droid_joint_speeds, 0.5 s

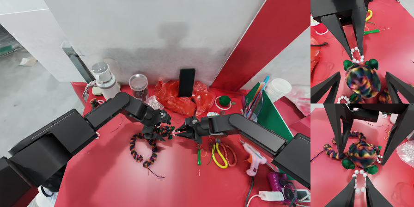R joints -18 33 51 -79 -12 48 0, 410 -69 85, 3 84 -54, 100 -4 -1, 16. L joints 28 -18 -53 72 6 -68 -13, 413 -17 96, -26 -70 -67, -94 34 0, 76. Torso joints 20. Base. Camera 223 20 662, 50 1 -87, 1 -100 -1

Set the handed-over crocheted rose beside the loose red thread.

[0.05, 0.03, -0.04, -0.02, -0.03, -0.09, 0.03, 0.90, 0.01, -0.21, 0.14, 0.18, 0.40, -0.02, -0.34, 0.24, 0.000, 0.000, 0.000, 0.000]
